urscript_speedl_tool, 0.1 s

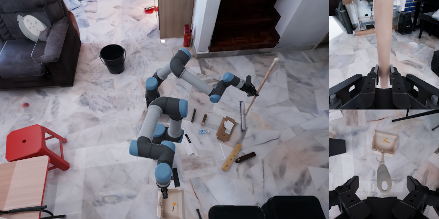R -8 1178 241, 0 100 0, 17 0 -99, 85. L 721 1250 951, 88 43 -21, -25 4 -97, 18. Camera 1971, 0 84 54, 100 0 0

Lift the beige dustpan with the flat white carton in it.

speedl(in_tool([0.001, -0.006, 0.042, 0.00, 0.00, 0.00]), a=5) # right
rq_move(0) # right
speedl(in_tool([0.000, 0.000, 0.000, 0.00, 0.00, 0.00]), a=5) # left
rq_move(255) # left
